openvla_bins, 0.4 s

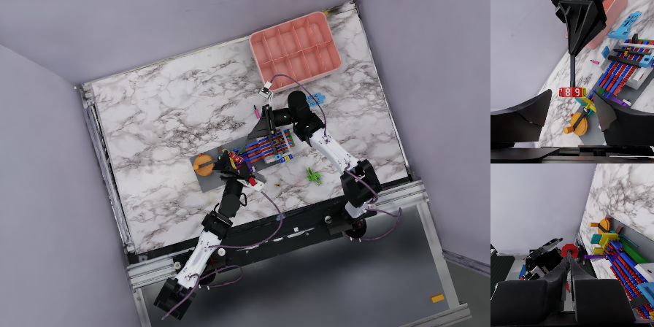R 19 -99 1246, -98 18 12, 9 -15 98, 6. L -31 -13 1254, 27 -93 25, 73 36 58, 81. Camera 1462, 0 -5 -100

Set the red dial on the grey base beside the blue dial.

128 128 128 128 128 128 0 128 128 128 127 129 128 116
